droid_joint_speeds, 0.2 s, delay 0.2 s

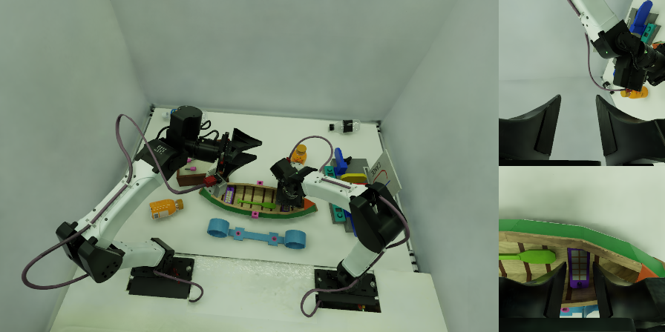R joints 41 97 60 -38 15 43, 259 -108 44, 35 -3 -94, -7 -100 0, 37. L joints -30 68 77 -33 62 103, 223 27 400, -6 -98 -18, -15 19 -97, 49. Camera -195 21 944, 56 2 -83, 7 -100 2

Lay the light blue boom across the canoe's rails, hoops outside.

[0.00, -0.14, 0.24, -0.39, 0.00, 0.00, 0.58, -0.69, 0.11, -0.30, -0.14, -1.07, -1.08, 0.43]
